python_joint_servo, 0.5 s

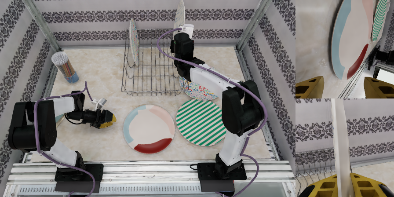R joints 24 108 81 12 33 10, 543 -156 263, 96 -16 -22, -17 -98 -3, 6. L joints 6 94 39 -42 58 8, 214 176 64, -2 -85 -53, 1 -53 85, 43. Camera -111 1 849, 50 1 -87, -1 -100 -1
right.servo_j([0.424, 1.889, 1.411, 0.216, 0.573, 0.172])
right.gripper.move(0.006)
left.servo_j([0.104, 1.639, 0.679, -0.739, 1.015, 0.148])
left.gripper.move(0.043)

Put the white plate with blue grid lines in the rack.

right.servo_j([0.435, 2.041, 1.424, 0.193, 0.580, 0.239])
right.gripper.move(0.000)
left.gripper.move(0.044)
